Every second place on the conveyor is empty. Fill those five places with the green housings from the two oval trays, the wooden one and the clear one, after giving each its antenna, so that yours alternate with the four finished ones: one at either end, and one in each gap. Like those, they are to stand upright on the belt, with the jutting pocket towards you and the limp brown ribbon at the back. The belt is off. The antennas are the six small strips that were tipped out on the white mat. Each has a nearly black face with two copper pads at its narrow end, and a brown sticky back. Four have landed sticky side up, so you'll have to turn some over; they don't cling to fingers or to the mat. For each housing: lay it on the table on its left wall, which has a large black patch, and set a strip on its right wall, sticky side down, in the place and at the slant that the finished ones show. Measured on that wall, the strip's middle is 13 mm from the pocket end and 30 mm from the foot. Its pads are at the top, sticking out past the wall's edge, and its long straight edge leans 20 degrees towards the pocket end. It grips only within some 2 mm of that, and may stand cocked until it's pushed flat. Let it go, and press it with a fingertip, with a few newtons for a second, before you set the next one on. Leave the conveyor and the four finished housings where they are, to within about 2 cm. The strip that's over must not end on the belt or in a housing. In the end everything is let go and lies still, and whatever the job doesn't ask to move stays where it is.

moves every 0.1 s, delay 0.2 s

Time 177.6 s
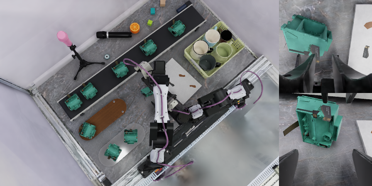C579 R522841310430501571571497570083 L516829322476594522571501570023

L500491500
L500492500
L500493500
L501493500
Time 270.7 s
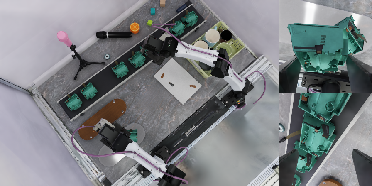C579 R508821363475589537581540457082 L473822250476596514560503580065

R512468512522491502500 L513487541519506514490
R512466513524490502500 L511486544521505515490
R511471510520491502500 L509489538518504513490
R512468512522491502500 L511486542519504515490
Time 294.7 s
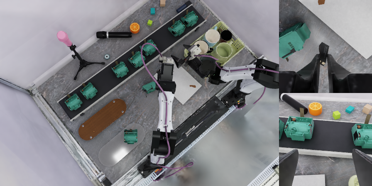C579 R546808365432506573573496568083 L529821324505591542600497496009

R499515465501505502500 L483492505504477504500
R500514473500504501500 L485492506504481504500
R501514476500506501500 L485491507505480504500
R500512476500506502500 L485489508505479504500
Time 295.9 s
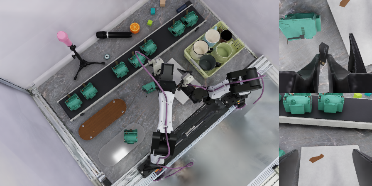C579 R540823337433504575574495567083 L524819322486591539592498538009

R484515470500504504500 L483499507503477505500
R488513475500503502500 L484499508503481506500
R488514477500503501500 L484503508503480506500
R486513478500504502500 L484507508502480506500
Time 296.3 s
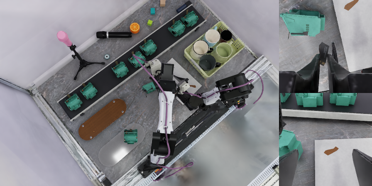C579 R535828329434503575575496566083 L523818322481591537586498551009

R480518472500503502500 L483510507501477506500
R486517476 L484510507501481506500
R488517481 L485509508501481506500
R488512486 L486509507502482507500
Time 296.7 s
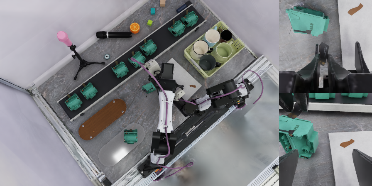C579 R529835320434502575575496566083 L522818322476591533577498564009

R485513486 L486509508502482507500
R487515486 L486510507501483507500
R491513487 L487509507501484507500
R494508490 L487507508501487507500
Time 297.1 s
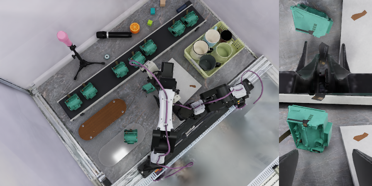C579 R525839318435501576576498565083 L521819321472591530570498571009

R497503493 L488509508502490507500
R500501495 L488511508502492507500
R501500495 L489514507502492507500
R501500495 L489517507501493507500
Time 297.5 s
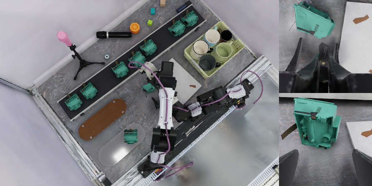C579 R523841316435501576576498565083 L520820322470592527564498577009

R501500495 L488520507501493508500
R500501496 L489521507501493508500
R500501498 L489519508501494508500
L489515509502495507500
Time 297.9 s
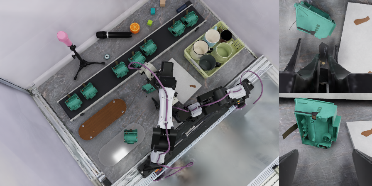C579 R523841315436501577577498564083 L520821321469592526562498578009

R501502500 L490513509502495507500
R501502500 L490512509502495507500
R500502500 L490512508502496507500
R500502500 L490512508502496507500
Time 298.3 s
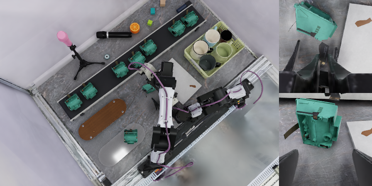C579 R523841315436501577577498564083 L520822321469592525561499579009

R500502500 L490511506501496507500
L492506505501497506500
L495501504502498504500
L497498502
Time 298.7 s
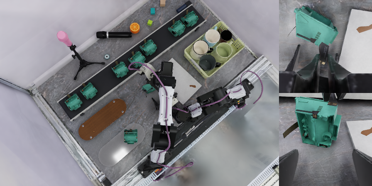C579 R523841315436501577577497564083 L519826323465590525559501581009

L499497500
L500497499
L500497499
L501497499
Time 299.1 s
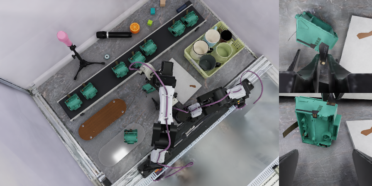C579 R523841315436501577577496564083 L517826324462589525558502582009

L501497499
L501497499
L501497499
L501497499
L501497499
L500500498
L500503497500502500500
L499506497
L499504498
hold
L500496504502502500500
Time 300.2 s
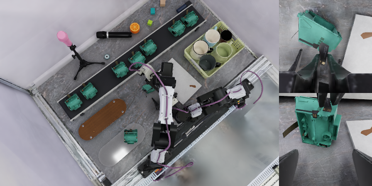C579 R523841315436501577577496564083 L517828322461589524557503582009

L500495504
L500495503
L500496503
L500496503
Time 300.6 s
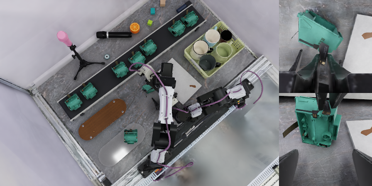C579 R523841315436501577577496564083 L517829322461589524558503582009

L500498502
hold
hold
hold
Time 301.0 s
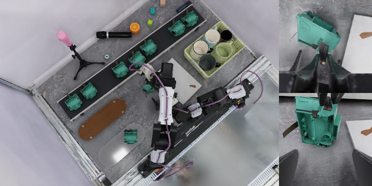C579 R523841315436501577577496564083 L517828323462589526559502581009

L500503500
L500505499
L500507499
L500509498
L500510497
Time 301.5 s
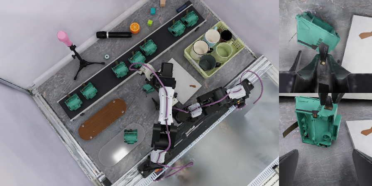C579 R523841315436501577577496564083 L517828323462588526559502581009

L500509498
L500508499
L501508499
L501508499
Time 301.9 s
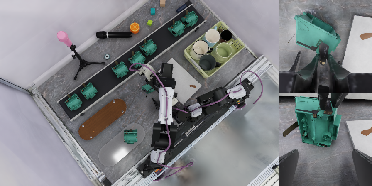C579 R523841315436501577577496564083 L517829323462588526559502581009

L500510498
L500509497
L500509497
L500508497
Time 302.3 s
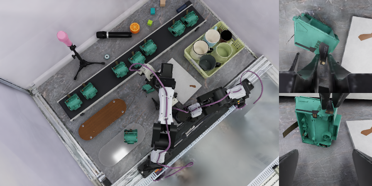C579 R523841315436501577577496564083 L517829324462588527559501581009

L500508497
L500508497
L500508497
L500507497
L500506497
